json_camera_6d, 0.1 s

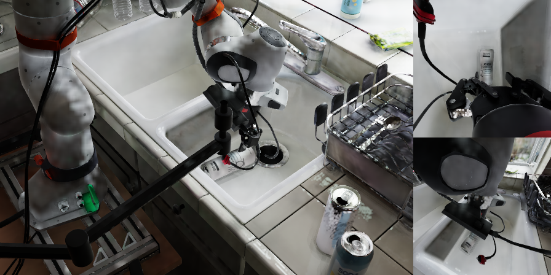R 72 6 1286, -21 67 71, -52 -69 50, 79. Camera 832, 0 -72 -70
{"arm": {"position": [0.072, 0.006, 1.286], "rotation": [-0.828, 0.267, -0.493, -0.521, -0.694, 0.498], "gripper": 0.079}}

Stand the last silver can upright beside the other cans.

{"arm": {"position": [0.079, 0.010, 1.291], "rotation": [-0.839, 0.270, -0.473, -0.508, -0.700, 0.502], "gripper": 0.079}}
